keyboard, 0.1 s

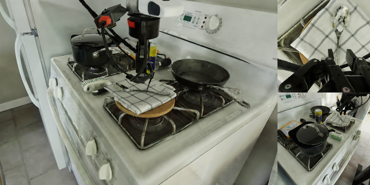R 17 234 457, 0 100 1, 8 -1 100, 30. Camera 351, 2 53 85, 100 -4 0

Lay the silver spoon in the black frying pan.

> f4
